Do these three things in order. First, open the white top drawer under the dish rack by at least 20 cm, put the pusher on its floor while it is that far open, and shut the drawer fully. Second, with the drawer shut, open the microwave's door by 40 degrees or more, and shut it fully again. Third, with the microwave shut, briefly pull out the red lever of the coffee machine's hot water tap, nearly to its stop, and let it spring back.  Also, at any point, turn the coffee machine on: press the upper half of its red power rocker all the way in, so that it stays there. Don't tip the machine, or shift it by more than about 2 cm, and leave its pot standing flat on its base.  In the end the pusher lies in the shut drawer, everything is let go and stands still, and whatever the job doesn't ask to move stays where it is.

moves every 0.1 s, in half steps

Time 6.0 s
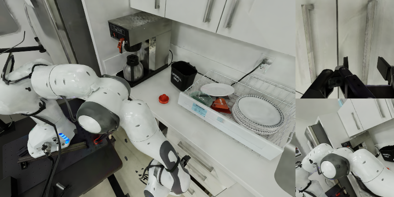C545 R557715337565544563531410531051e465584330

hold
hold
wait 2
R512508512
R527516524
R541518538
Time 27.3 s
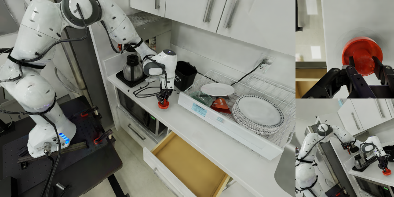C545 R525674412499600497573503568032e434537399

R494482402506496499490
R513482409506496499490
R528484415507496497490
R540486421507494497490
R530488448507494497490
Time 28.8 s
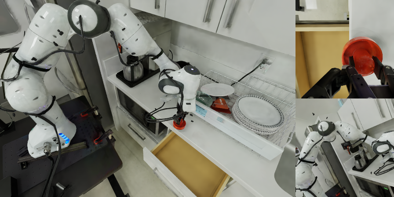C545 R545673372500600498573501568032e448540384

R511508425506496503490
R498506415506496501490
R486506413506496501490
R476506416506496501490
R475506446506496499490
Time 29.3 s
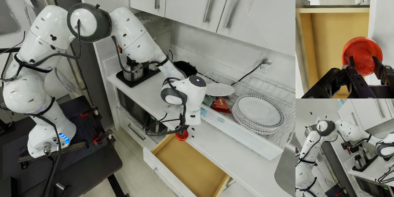C545 R545674354499600497573503568032e451541378

R467512449506496499490
R463516446507496497490
R457522435507496495490
R460542440507496495490
R465560450507496495490
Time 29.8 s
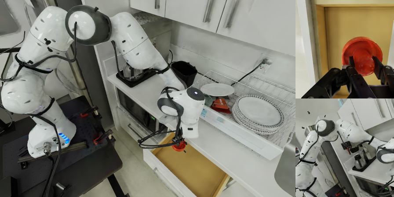C545 R539679342497600498573503568032e453542373

R473574462505496495490
R483588477503496494490
R492598489503496494490
R499602496501496494490
R506574499501496494490
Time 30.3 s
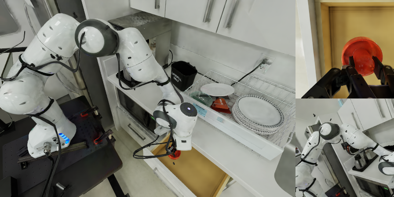C545 R535695339497600499573503569032e458549370

R512574498501496494490
R517578496503498494490
R517582496503498492490
R515570492503498492490
R513566492501496494490
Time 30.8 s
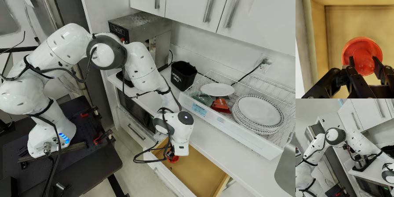C545 R535708339497600499573503569032e462559369

R515556494501496494490
R517548496501496494490
R516542498503498492490
R515536496503498492490
R513530496503498492490
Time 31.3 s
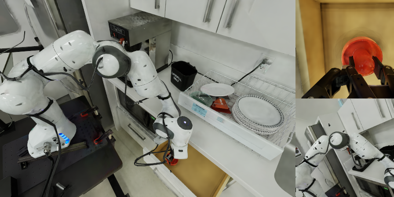C545 R535717339497600499573503569032e464566368

R511526494501498494490
R511524495501498494490
R511522495501498494490
R511522495501498492490
R511516495503498492490
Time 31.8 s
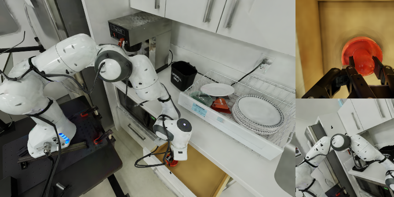C545 R535720339497600499572503569032e465569367

R511512495503498492490
R511506495503498494490
R511502495501498494490
R508502497501498494490
R507502497501498494490
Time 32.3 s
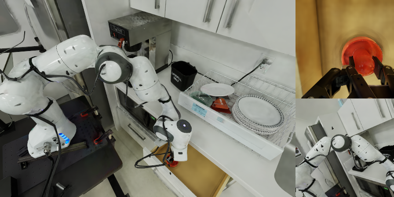C545 R536721339498600500573502569032e465570367

R505502497
R503502496
hold
hold
hold
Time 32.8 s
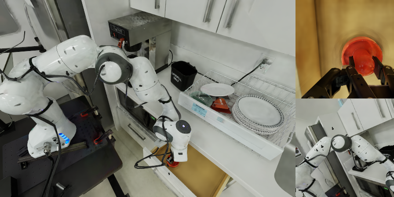C545 R537721338500600500572500569032e466570367

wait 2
R496502499
R496502499
R496502499
R496502499500500500514
R496502499500500500514
R496502501500500500514
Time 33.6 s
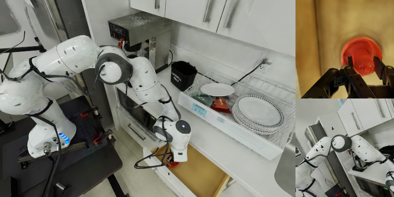C545 R537722338500600500572500569041e466570366

R496500499500500502509
R498496502
R500494502
R500494502
R500494502
R500494502
R500494502
R500494502
R500494502
R500466502
R498440500
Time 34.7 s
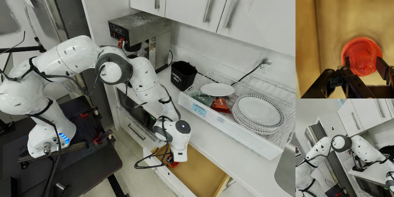C545 R537722338500600500572500570046e466571366

R496396501
R488362500
R475342492504502499500
R462334482509502495500
R443376459518502488500
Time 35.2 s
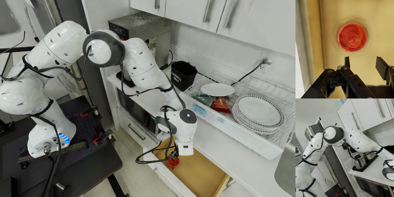C545 R541700337504600500572497569046e461555368

R428420439525498483500
R431458435527498480500
R436480426528498474500
R442488423529500470500
R453488435524500471500
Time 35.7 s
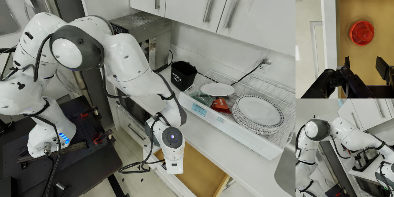C545 R530692324517597519570475567046e455541346

R455488431522500471500
R458486429523500469500
R462488440520500473500
R459492435525498469500
R457496433529498468500
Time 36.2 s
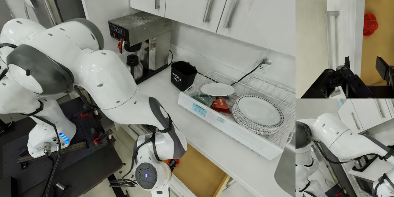C545 R524691311532589532565455561046e450539326

R465498446524500473500
R471524451527500469513
R477552462529500466513
R489584476531500464511
R499606480531502464500
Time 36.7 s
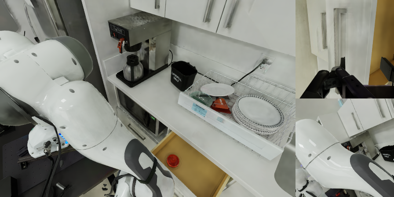C545 R517694302549572550551430550060e443545308

R509604483527504469500
R516610486526504471500
R520610487527504469500
R520596487524504473500
R525588492520504477500
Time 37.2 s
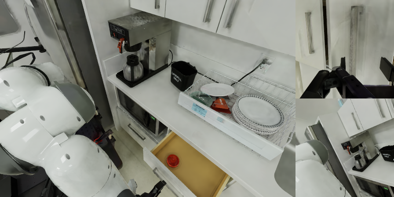C545 R517709301560553561538415537059e442566295

R530580500517504478500
R542560514512504486500
R549546527507502491500
R548532531
R546522531
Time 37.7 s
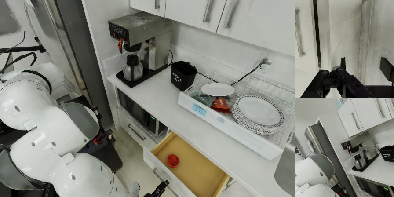C545 R522716304564543564531410530059e441579292

R540520528
R538522528
R551524542497504504500
R566524558497506504500
R561524553497504504500
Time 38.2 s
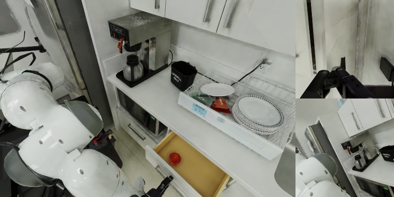C545 R529715310564542564530409530059e444580295

R570524561497504504500
R574524563
R579524570499504506500
R564526558499504506500
R568526560499506506500
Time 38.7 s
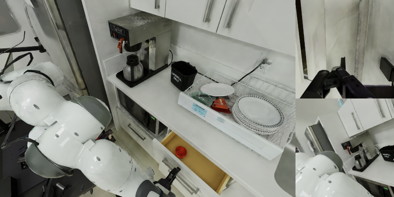C545 R540715321564542564529409531059e449582300

R570526563501506506500
R575526567501506506500
R565526556501506506500
R568526560501506506500
R570526563501506506500
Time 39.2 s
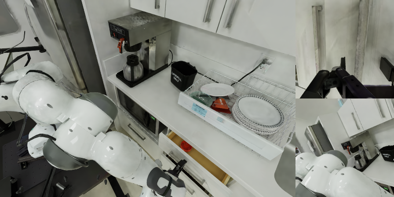C545 R551715331564542564528409531059e454585306

R570526563501506506500
R566526558499506506500
R559526553499506508500
R543526537499506508500
R536526529501506506500
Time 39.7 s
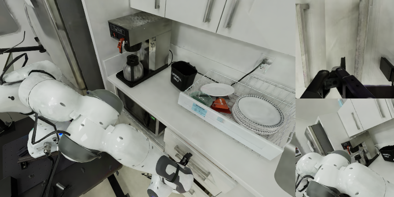C545 R560715340564542565528409532059e457588312

R531526525501508506500
R526526518501508506500
R524526518499508506500
R524526518499508508500
R524526516499508508500
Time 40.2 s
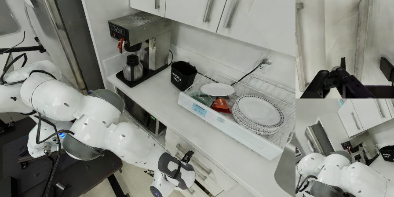C545 R563715343564542565528409531059e458590314

R520526513499508508500
R519526511499508508500
R517526509499508508500
R515526508499508506500
R515526508499508506500
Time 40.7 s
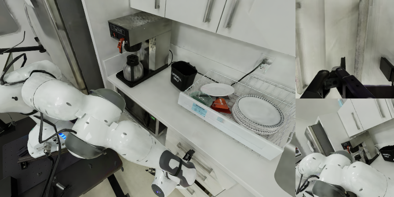C545 R565715344564542565528409531059e459591316

R515526508499508506500e510522526
R515526508499508508500e510520526
R513526508499506508500
R513526508499504506500
R511526508499504506500
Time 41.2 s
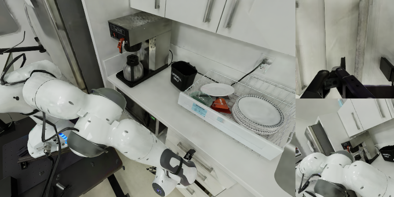C545 R566715345564542564528409531059e459591317

R511526508499506506500
R511526508499506506500
R509526505499506508500
R509526505499506508500
R508526503499506508500
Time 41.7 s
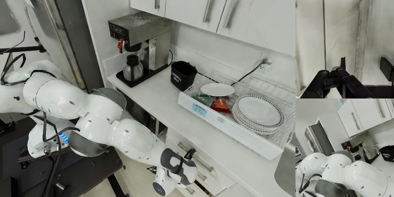C545 R566715346564542564528409531059e460592317

R508526503499506508500
R508526503499506508500
R506524503499504506500
R504520503
R503514505
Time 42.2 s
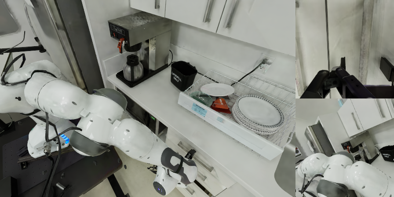C545 R567717346564543563531410530059e460593318

R503510505
R501508504
R501504504
R501504506
R501502506
R501502506
R501502506
R501502506
R501500506
R501500506
R501500506
R501500506
R485490490
R469480475
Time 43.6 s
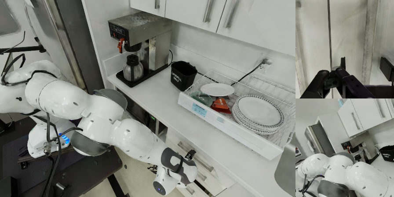C545 R567719346564544563532410530059e460593318

R453472463500500500489
R436462452500500500489
R418456454502496500491
R405450460502494500500
R394456495506484503500
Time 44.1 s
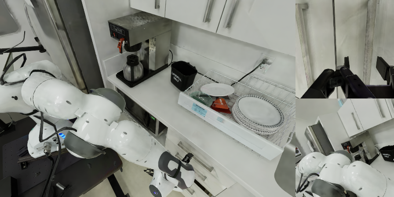C545 R561717341564545562534411530048e459589315

R387466526509476507500
R398472536507474507500
R398478548510480516500
R399482554513486522500
R401482554514488526500
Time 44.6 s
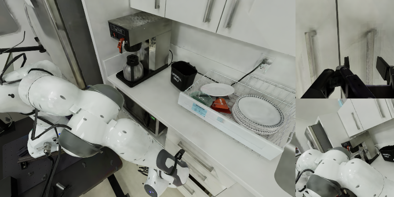C545 R549718349555546569538412528048e458584314

R398484560515490533500
R398484560515492537500
R403484555513494534500
R401486554513496536500
R397488554513496538500
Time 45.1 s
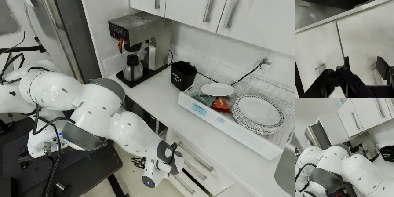C545 R538720363546548575554418520048e460581318

R402488546511496538500
R400488548511496538500
R400488550510496540500
R404486549511496538500
R404486551511496538500
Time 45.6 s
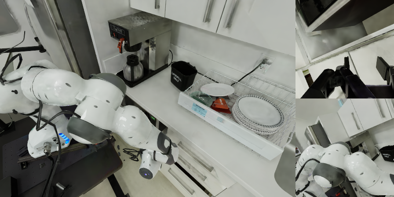C545 R528722374536551578570429514048e462580321

R401488552513496538500
R406486547511496536500
R406490549511498538500e503468519
R408492551513500538500
R412494550511500536500
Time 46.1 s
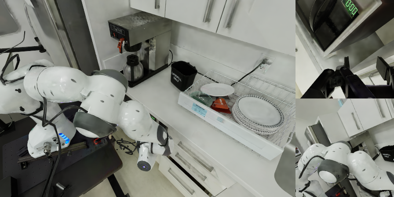C545 R516725386526551582584446508048e463579326

R413500554513504536500
R417506557513506536500
R421512555513508534500
R429520560514514532500
R434524563514518532500
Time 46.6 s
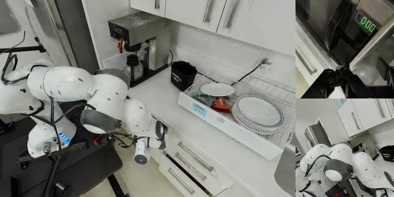C545 R504729399518550585594466500048e465583331

R440526562514518532500
R444530563512520532500
R453532562512520530500
R461530559510520528500
R472520542509516520500
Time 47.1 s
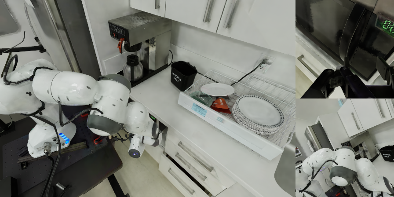C545 R495736410518549585598484489048e466591334

R479516535508514517500
R484512530506514515500e499518508
R484508526506512513500e500514512
R484506526506510511500
R485502522507508509500
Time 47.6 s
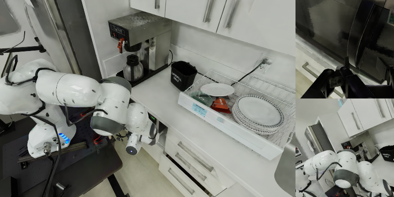C545 R491742417520549585598494481048e466597338

R488498516507506509500
R490496513507506507500
R490494513507508507500
R492494515505508507500e503498510
R492492515505506505500e502496512
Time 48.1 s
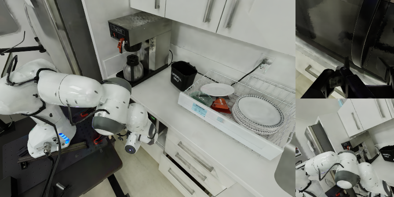C545 R490744420520549585597498477048e465599340

R492488511506504503500
R495484505506502501500
R496482499506502501500
R497482495506502499500
R497480495506502499500
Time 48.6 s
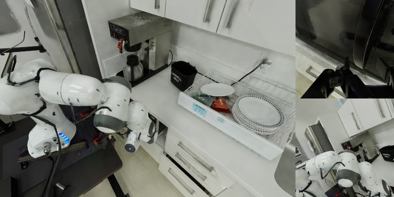C545 R490745422521549585597500477048e466599342

R497482495506502499500
R494482497
R494484497
R494486497
R499488496
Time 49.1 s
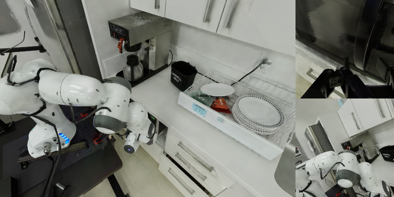C545 R489744421521547586597501475048e466599342

R500490498
R500492500
R500494502
hold
hold
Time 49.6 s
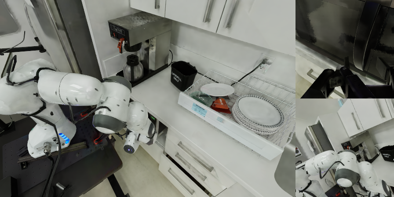C545 R489742421521547586597501475048e466598341

hold
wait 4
R500504500
R500504500
R504512515
R510522532
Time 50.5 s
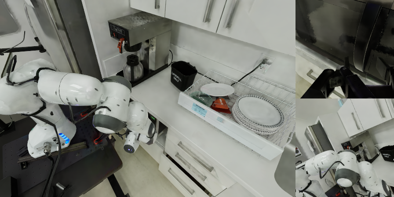C545 R489742422521546586597500476048e466598341

R513532548
R518546557
R516554557e495546574
R516556555e494544580
R511548538
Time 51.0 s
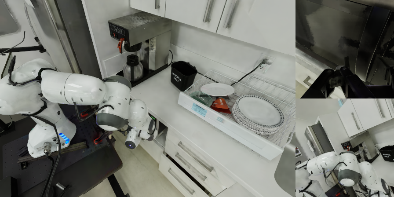C545 R491745431522546586597499476048e466602347

R509536522
R509528507497500504460
R510524497499502504460
R511522495499502504460
R506522499499502504463
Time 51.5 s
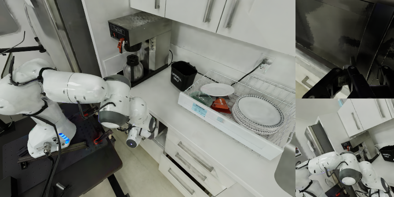C545 R492747432522546586597499476028e466603350

R502518502499500504472
R499518504499500504475
R500518502499500504474
R498518502497500504474
R498518502
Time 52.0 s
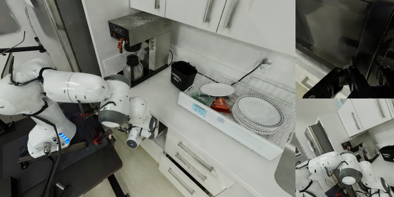C545 R492747432522546586597499476025e466603351

R498518502
R498518502
R498518502
R476518486497492504490
R454518471497482504490
R430518455497474504490
R407516442495468503490
R394516436493466503490e505480509
R392514438492468503490e505478511
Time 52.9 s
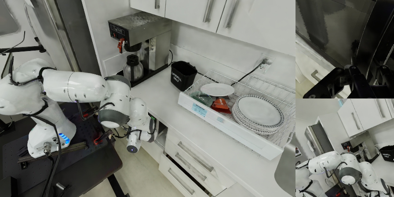C545 R484748426512544589599500487023e466603350

R395512444492470503490
R419510460492476501514
R441508473492480501511
R456506484492484499512
R469500493494488499506
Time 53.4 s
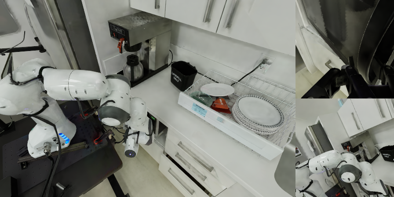C545 R475750421504546589600501495033e466602351

R476496499496490497500
R480494497498492498500
R486492496498494498500
R490490497
R496490497
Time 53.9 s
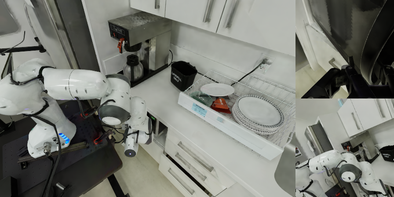C545 R473750421501547588600500499033e466602352

R500490498
R504490499
R512486475500498500500
R519484454500492500500
R536478434500490502466
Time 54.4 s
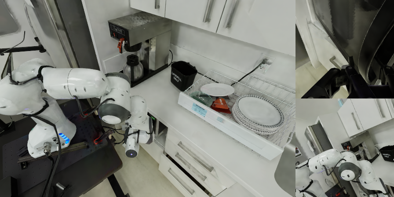C545 R473749417498548588600499503032e466599351

R553472427502490502466
R574472460503496505469
R588480494503502505478
R593488526503506505487
R590496545503506505500
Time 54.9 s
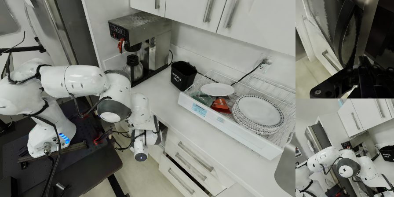C545 R487744410497550587600498505000e467594350

R588500559503506507500
R573504555503504507500
R537510564501502506500
R504514571
R477518563497500506500
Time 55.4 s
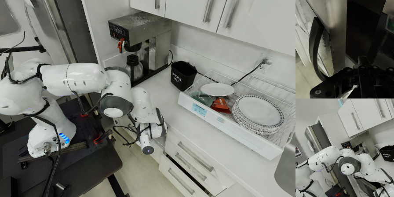C545 R495741420496549587600498505000e467594355

R464518551495500503500e496508540
R462516525495500503500
R463512503495500503500
R464504485496494501500
R461498474494490499500
